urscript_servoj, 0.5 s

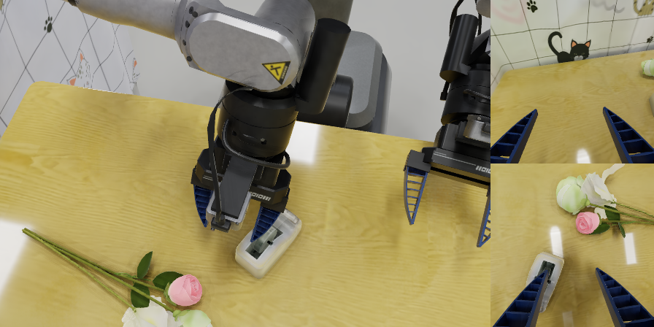R joints -65 -32 74 -101 -40 88 -1, 389 -68 103, 38 -11 -92, -9 -99 8, 65. L joints 33 15 -9 -113 -62 -4 22, 337 225 120, 95 -15 -28, -15 -99 -1, 87. Camera 640 7 715, -50 -11 -86, -21 98 0
servoj([-1.1373, -0.5614, 1.2829, -1.7648, -0.6898, 1.5301, -0.0261]) # right
rq_move(92) # right
servoj([0.5763, 0.2558, -0.1576, -1.9780, -1.0898, -0.0732, 0.3891]) # left
rq_move(39) # left

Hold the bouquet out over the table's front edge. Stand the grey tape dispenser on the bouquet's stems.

servoj([-1.1529, -0.7989, 1.3319, -1.8414, -0.7791, 1.3253, -0.4476]) # right
rq_move(89) # right
servoj([0.4047, 0.5926, -0.5140, -2.0973, -0.8074, 0.4009, 0.5006]) # left
